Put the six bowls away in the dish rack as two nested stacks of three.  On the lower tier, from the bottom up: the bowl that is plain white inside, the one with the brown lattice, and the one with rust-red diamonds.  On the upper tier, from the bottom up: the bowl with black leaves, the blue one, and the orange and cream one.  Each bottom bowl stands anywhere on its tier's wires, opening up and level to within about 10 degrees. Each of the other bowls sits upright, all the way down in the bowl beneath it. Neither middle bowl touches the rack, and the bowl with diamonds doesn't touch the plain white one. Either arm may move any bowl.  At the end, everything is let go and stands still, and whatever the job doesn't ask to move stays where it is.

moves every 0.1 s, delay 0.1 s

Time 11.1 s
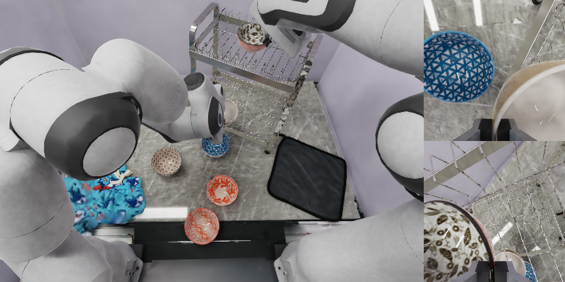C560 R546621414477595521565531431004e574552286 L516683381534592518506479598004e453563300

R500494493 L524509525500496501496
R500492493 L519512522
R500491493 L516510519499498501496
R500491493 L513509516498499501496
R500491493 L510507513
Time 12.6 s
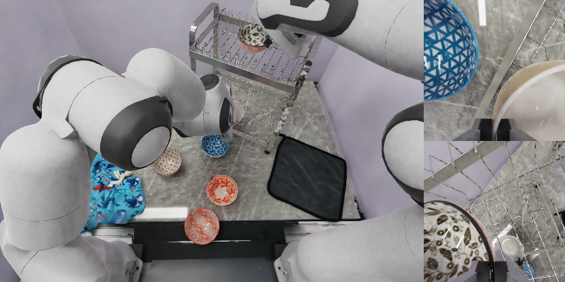C560 R546619411479595523565531430004e574551283 L523692387532593516502483599004e461572307

R500501503 L505496507
R500501503 L503498504
R500501503 L502501502
R500501503
R500501503
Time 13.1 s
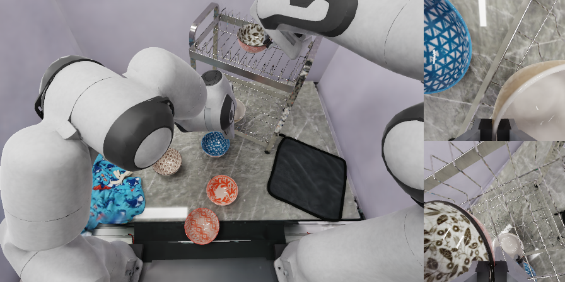C560 R546619412479595523565531431004e574551283 L525691389531594515502483599004e462572307

R500501503
R500501503
R500500502
R500499502
R500499502
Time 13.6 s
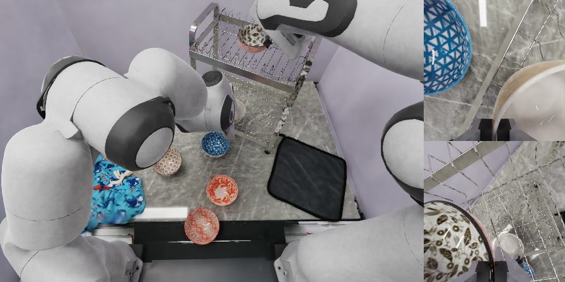C560 R546620412479595523565531430004e574551283 L525692389531594515502484599004e462573308

R500498502
R500498502
R500499501
hold
hold
hold
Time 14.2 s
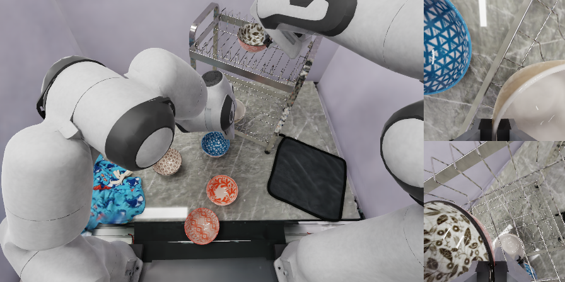C560 R546620412479595523565531430004e574551284 L525692389531594515502484599004e462573308

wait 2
R500503498 L499502500
R500507498 L499505501
R500509497500499501496 L499507502
R500510497 L499509503
R501509497 L499509503
R501507496 L499509503
R501505496 L499507503
R500503496 L499506504
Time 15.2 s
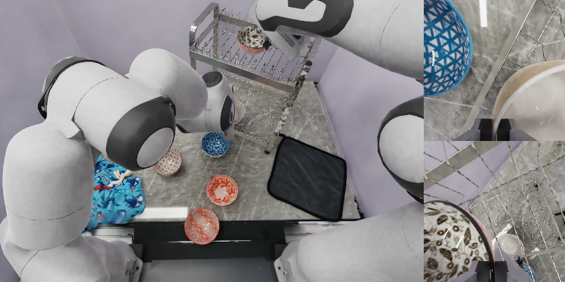C560 R546622413479595522565530430004e574552285 L524693389531594515502484599004e462573308

R500503495 L500505504
R500503495 L500505504
R500503495 L500505504
R500502494 L501504503
R500501493501500502529 L501502501499501500529
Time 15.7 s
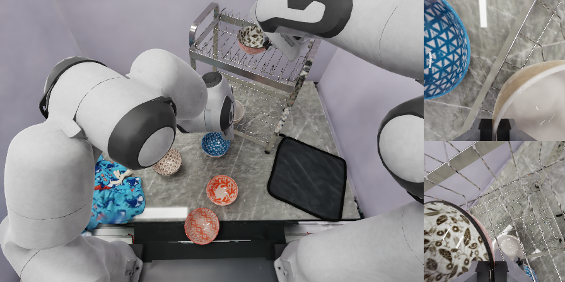C560 R546622413479595523565531431004e574552285 L524693390531594515501484599004e462574308

R500499493500500502529 L500500499499501500529
R501497493500500501523 L499499498499501500523
R501494495 L498498497
R503485494 L495490495
R505477493 L492481494
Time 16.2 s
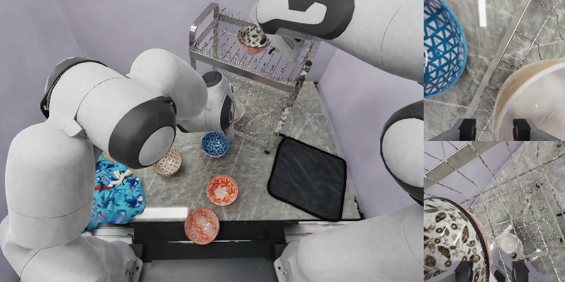C560 R546622412478595524565532431032e574551283 L524693391531594516501483599032e462574309

R505469489 L483477490
R505464486 L475474486497500501500
R499468478 L458479477493497501500
R493474472 L444485470489495501500
R483487459 L427491462485492500500
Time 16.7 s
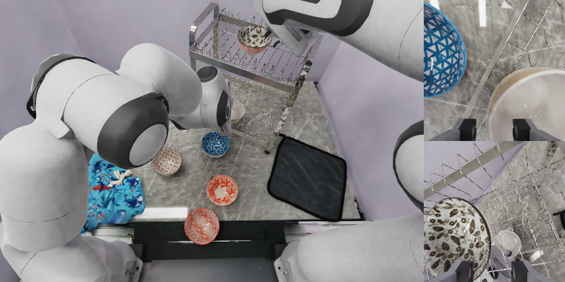C560 R547613408478594525565534432032e575550277 L519689391531594515499484599032e459570307

R474498447497501500500 L417494458483489499500
R469512438496501499500 L412496454481489498500
R467520435496502498500 L411497452481489498500
R470532438496502498500 L413499451481490497500
R473542442497503497500 L415501451482490496500
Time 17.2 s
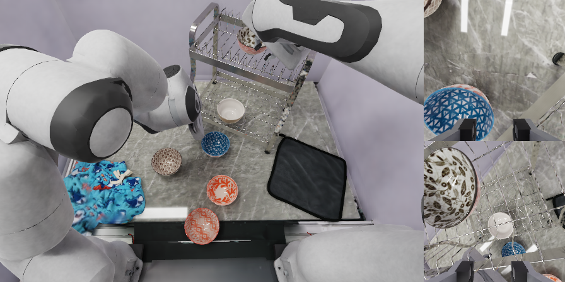C560 R537614391478595521568531433032e575549265 L490690382530595501485504599032e447563304

R476555448497503497500 L422504453483491495500
R478565453497503497500 L428506455484492494500
R480572460497503497500 L442507460486494494500
R482576465498502498500 L454508465488495494500
R483578472 L469506471492496495500
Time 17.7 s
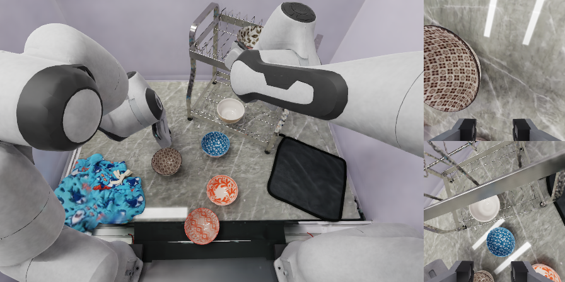C560 R528637372482597518570526433032e574549258 L461695371533593486475524594032e437560302

R483581478 L479504476495497496500
R483585484499502502500 L490501481497499497500
R483587487499502503500 L497499484497499497500
R483587490 L500497486498499497500
R483586492499499502500 L501497487498499497500
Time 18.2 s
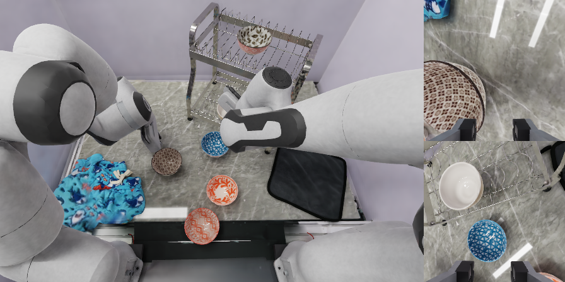C560 R524667363482596520569527433032e570549269 L453698368535592483473528592032e435559303

R483576495 L501497487498500497500
R484567497 L501497487498500497500
R484553499 L500497488498500498500
R484543501 L500496492
R485526505 L500495495
